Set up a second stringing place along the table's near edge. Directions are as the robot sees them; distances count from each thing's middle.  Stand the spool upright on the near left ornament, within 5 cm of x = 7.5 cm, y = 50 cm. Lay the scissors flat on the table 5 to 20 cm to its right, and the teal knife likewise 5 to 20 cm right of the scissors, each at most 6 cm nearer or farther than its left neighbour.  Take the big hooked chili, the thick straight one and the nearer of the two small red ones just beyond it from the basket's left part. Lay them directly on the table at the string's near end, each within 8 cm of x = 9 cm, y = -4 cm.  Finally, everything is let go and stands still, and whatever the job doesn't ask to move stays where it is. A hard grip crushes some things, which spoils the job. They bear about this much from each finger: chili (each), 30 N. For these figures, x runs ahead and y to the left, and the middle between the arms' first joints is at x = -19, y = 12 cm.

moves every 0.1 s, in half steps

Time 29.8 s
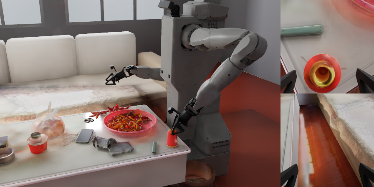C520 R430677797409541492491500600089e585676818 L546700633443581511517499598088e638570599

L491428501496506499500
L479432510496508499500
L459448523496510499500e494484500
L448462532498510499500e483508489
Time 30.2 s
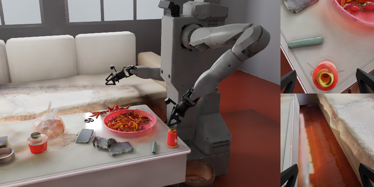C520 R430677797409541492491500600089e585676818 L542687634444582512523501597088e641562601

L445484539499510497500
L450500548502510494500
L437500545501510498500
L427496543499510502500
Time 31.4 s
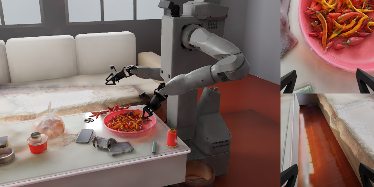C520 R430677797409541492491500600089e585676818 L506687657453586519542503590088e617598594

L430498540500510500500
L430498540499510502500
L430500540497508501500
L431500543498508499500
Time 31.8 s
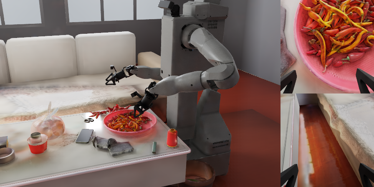C520 R430677797409541492491500600089e585676818 L493688664455587521548504588088e605609595

L430498545500510500500
L429496542500510500500
L430498538500510500500
L430498540500508500500
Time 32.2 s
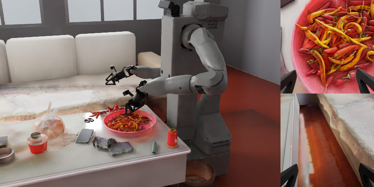C520 R430677797409541492491500600089e585676818 L481688671457587523553504585088e592619597

L430498540499508502500
L433502544500510500500
L434502542499510497500e413508515
L430500538498508499500e410498514
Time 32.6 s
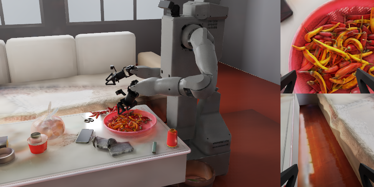C520 R430677797409541492491500600089e585676818 L470690678460588526558503581088e578624601

L424496538500508500500e406494517
L417490535499508502500
L423492542499508502500
L431500543498508499500
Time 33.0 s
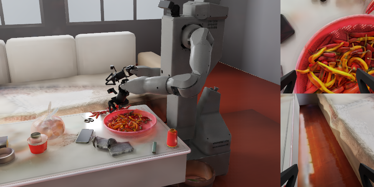C520 R430677797409541492491500600089e585676818 L455690685461588527562503578088e562624605

L437508543499508497500e414482524
L435508542500508500500e413472523
L425498541500508500500e411468527
L415490533499508502500
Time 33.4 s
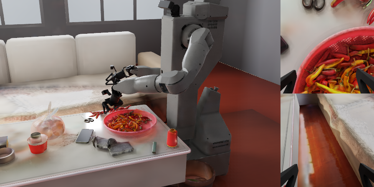C520 R430677797409541492491500600089e585676818 L445694691466589529566501575088e547621610

L421490541501508503500
L431502543500508500500
L437510543498508499500e427484543
L435510542498508499500e428482546
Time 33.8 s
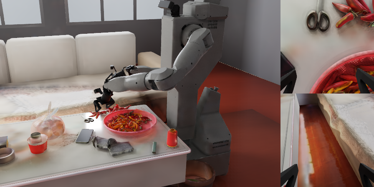C520 R430677797409541492491500600089e585676818 L433696698468590530570501572088e534620618

L432502541500508500500
L423492540502506501500
L430500540500508500500
L435508542500508500500
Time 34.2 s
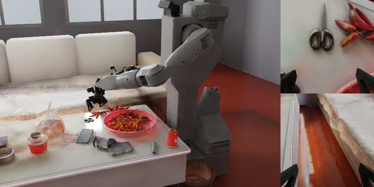C520 R430677797409541492491500600089e585676818 L419696705470590532573500568088e522618628

L437510543500508500500
L441508540501506498500
L455502528e470510547
L466506524499504502500e479516539
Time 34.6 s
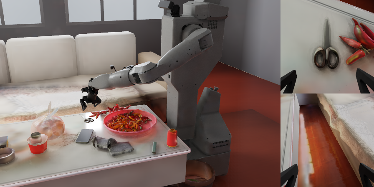C520 R430677797409541492491500600089e585676818 L409697712471590534576500565088e513618638

L475512523500504500500
L483528513
L486522516499504497500
L489510513
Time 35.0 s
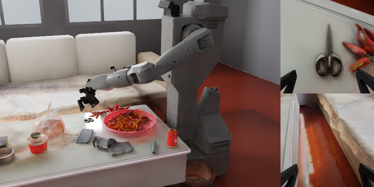C520 R430677797409541492491500600089e585676818 L405701713473590533577499564088e510619643

L491510512e499518519
L495510509e505524515
L498518506
L507528505
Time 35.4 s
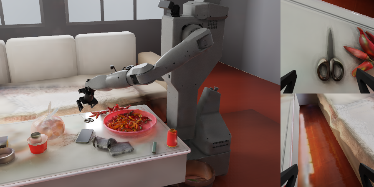C520 R430677797409541492491500600089e585676818 L403701715472590534577500564088e510622646

L504524508
L500512506
L500504506
hold
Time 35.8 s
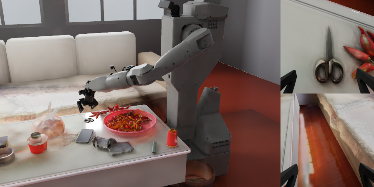C520 R430677797409541492491500600089e585676818 L403704715473590534577500564088e510623647

hold
hold
L498512506500500500460
L496520511500500500460
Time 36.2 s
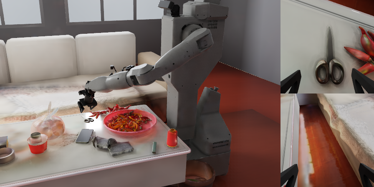C520 R430677797409541492491500600089e585676818 L403704715472590534577500564075e510623648

L495532519500502500467
L495538526501504498488
L493542525
L490540522e499534544
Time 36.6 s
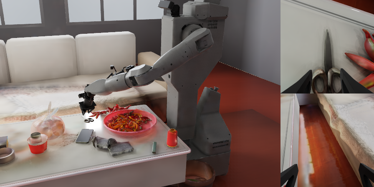C520 R430677797409541492491500600089e585676818 L401712719473590534578500562041e508626655

L491534518e503534539
L499534515502502501500
L502528511
L498520506
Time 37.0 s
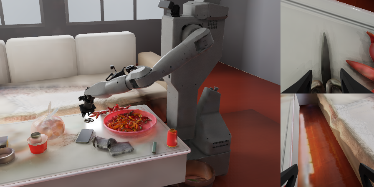C520 R430677797409541492491500600089e585676818 L401717721473590535579500561042e508630660

L494514504
L496514505
L498514506e505518521
L500516506e505520521
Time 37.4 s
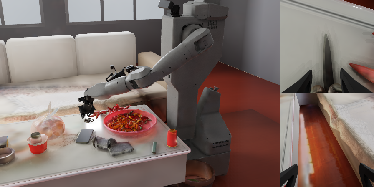C520 R430677797409541492491500600089e585676818 L399720722473590534579501561042e508632664

L502516505
L503510503
L501502503
hold
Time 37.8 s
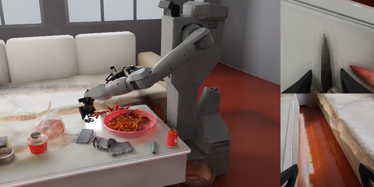C520 R430677797409541492491500600089e585676818 L400722722473590534579500561042e508634665

hold
L497498501500498500460
L499498502500498500460
L501500503501500498473
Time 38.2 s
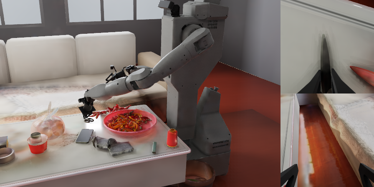C520 R430677797409541492491500600089e585676818 L400722722473590534579500562015e508634665

L502502501501500498485
L500498500500500500485
L498498499500500500485
L499478497
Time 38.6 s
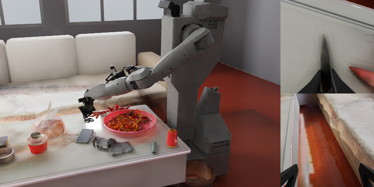C520 R430677797409541492491500600089e585676818 L400722723473590535579500561015e508634665

L498454499
L504434500502496501490
L498418489501490503490
L497448484499494502490
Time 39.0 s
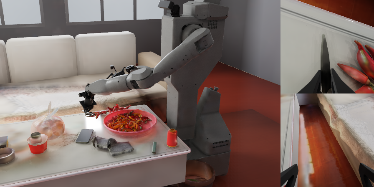C520 R430677797409541492491500600089e585676818 L401710724473590535577498564015e509631659

L499484487
L499502491
hold
hold
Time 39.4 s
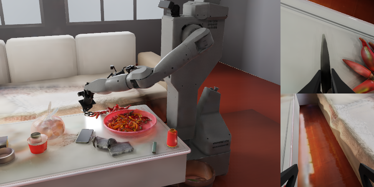C520 R430677797409541492491500600089e585676818 L400709722472590534576499565015e509630657

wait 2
L516478491501494503490
L532458482501486503490
L554458475504484500490
L558476453502482501490
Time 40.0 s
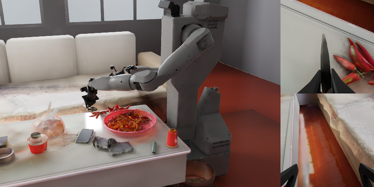C520 R430677797409541492491500600089e585676818 L406700721468589533571500570015e516633649

L569494451503484499490
L575504457503484499490e562516431
L575508464503484499490e560510437
L571504462503486499490
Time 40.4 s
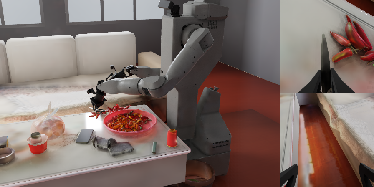C520 R430677797409541492491500600089e585676818 L419701715465589530564499577015e526636637

L560496458501484503490
L570506462502484501490
L579518465503484497490e564506449
L579520465503484497490e558494447
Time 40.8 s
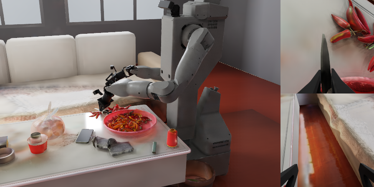C520 R430677797409541492491500600089e585676818 L431700709460588527555499584015e539641630

L570508460501486498490
L554490452499484504490
L562498459501482503490
L574512467503484499490e558484453
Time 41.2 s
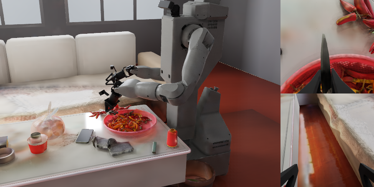C520 R430677797409541492491500600089e585676818 L444700700455587522544500590015e552641621

L581520470503486497490e552472451
L572506460501486498490
L547484447498480506490
L558496457499482502490e554476462
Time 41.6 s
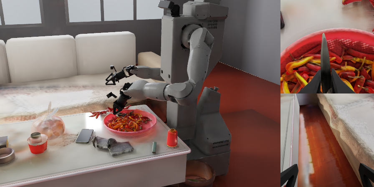C520 R430677797409541492491500600089e585676818 L456700693453587517533500594015e563638614

L576512468501484496490e552474462
L576510466501486496490
L559494456499482502490
L561498456499482502490
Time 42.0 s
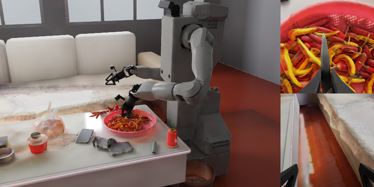C520 R430677797409541492491500600089e585676818 L470701688452587512523499597015e573634608

L568504461501482498490
L573510465501484496490
L573508463500484496490
L570506462499484497490
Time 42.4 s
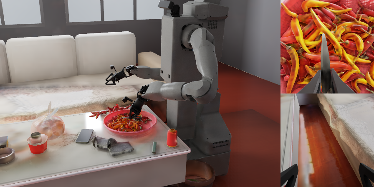C520 R430677797409541492491500600089e585676818 L482702682452587507514499599015e584631604

L570504462501482498490
L570504462501482498490
L570504462499482497490
L570504462499484497490
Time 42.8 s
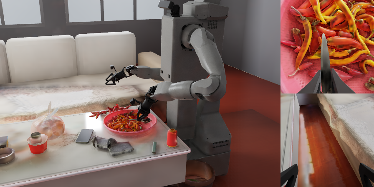C520 R430677797409541492491500600089e585676818 L496703675452588501501499600015e596626601

L570504462499484497490
L570506460500482496490
L572506460500482496490
L573506465500484496490
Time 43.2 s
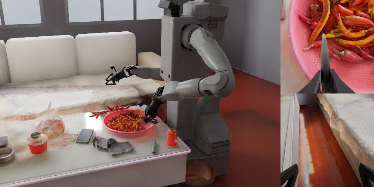C520 R430677797409541492491500600089e585676818 L507703669453588496490499600015e605620599

L573508463500484496490
L571510462500482496490
L570514462500482496490
L569518463500484496490
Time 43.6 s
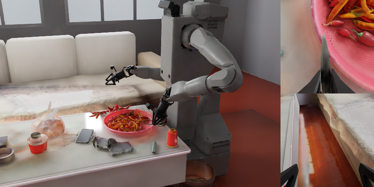C520 R430677797409541492491500600089e585676818 L521705661456589490478500597015e614611597

L566530467500484496490
L559536468500484496490
L539526480501490498490
L521528489500492500490
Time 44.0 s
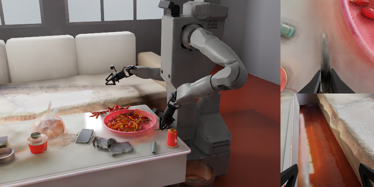C520 R430677797409541492491500600089e585676818 L531710657459590486469500595015e619608597

L512532491500494500490
L511534493501494498490
L510530495
L507518498
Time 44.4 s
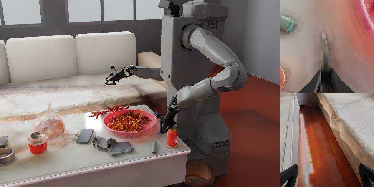C520 R430677797409541492491500600089e585676818 L533715655460590485466500594015e619609597

L503514499e506514507
L501514498e506514507
L506520500
L511524504
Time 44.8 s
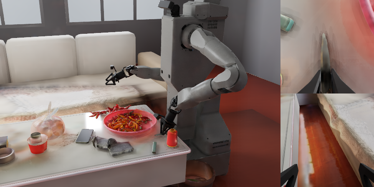C520 R430677797409541492491500600089e585676818 L533718655459590485465500594015e620611598

L504520501
L498514499
L500508500
L502504501
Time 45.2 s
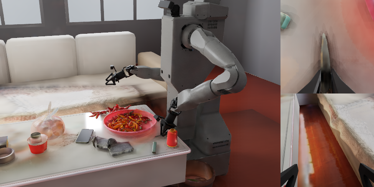C520 R430677797409541492491500600089e585676818 L533720655460590485466500594015e620613599

hold
hold
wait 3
L500500500500498500520
L500500500500498500520
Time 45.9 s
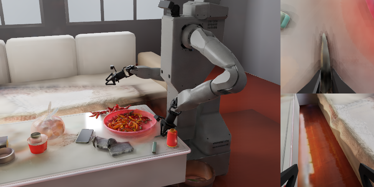C520 R430677797409541492491500600089e585676818 L533720655459590485466500594024e620613599

L500500500500500500517
hold
hold
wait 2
L504480501
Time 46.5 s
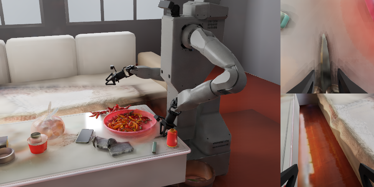C520 R430677797409541492491500600089e585676818 L533720656459590485466500594033e620612598

L506462502
L507452505499514504500
L505454498495530507500
L504456495494538511500
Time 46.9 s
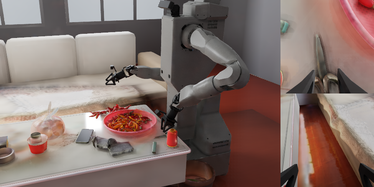C520 R430677797409541492491500600089e585676818 L534712658455589491479499598033e623606597

L509458493495536509500
L508460495497536509500
L506458496497536509500
L506458489497536508500
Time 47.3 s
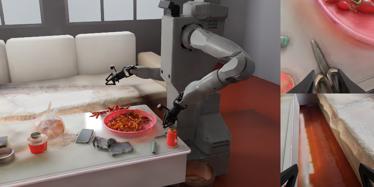C520 R430677797409541492491500600089e585676818 L535705658448585503505500600033e627594596

L504458489499536508500
L499458478497534508500
L498460471497534508500
L490464464499536508500
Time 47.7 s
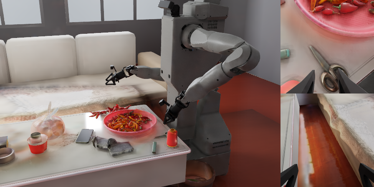C520 R430677797409541492491500600089e585676818 L536697657447582519531499595033e631582596

L490470458499536508500
L484478450497536508500
L484482451498536506500
L480488450498536506500
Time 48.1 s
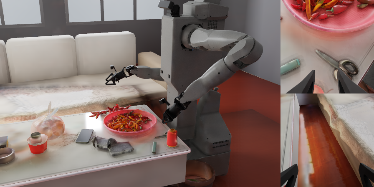C520 R430677797409541492491500600089e585676818 L534693649450580533556500583033e633575596

L480492450500536504500
L479496447499536504500
L476496449499534504500
L475498452499536502500
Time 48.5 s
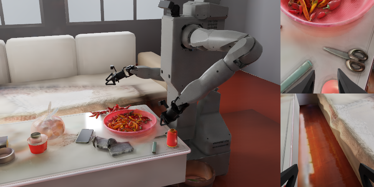C520 R430677797409541492491500600089e585676818 L531692640460579546575500566033e631576596

L476500455499536502500
L473502452497536501500
L475502452496536499500
L471504451494536500500
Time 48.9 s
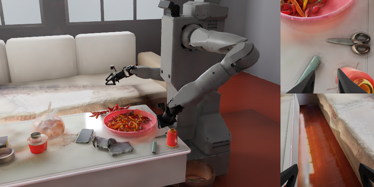C520 R430677797409541492491500600089e585676818 L528693631475581554590499543033e628582595

L470506453496536500500
L472510454494536500500
L472514454494536500500
L472514455492536499500
